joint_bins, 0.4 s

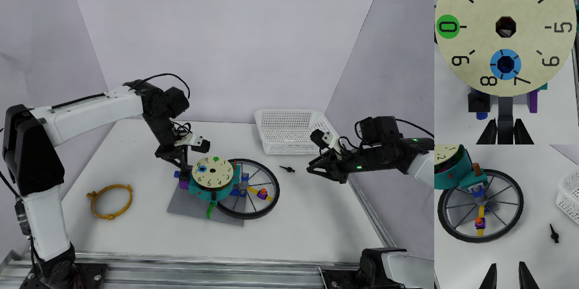R joints 5 60 51 -46 -35 -39, 254 -280 211, 42 61 -67, 83 -56 0, 23. L joints -39 107 102 -74 17 59, 272 114 193, -5 -33 -94, -98 17 -1, 14. Camera -174 11 666, 75 0 -66, 2 -100 2

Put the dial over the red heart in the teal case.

128 128 128 128 128 128 59 128 128 121 134 128 128 0
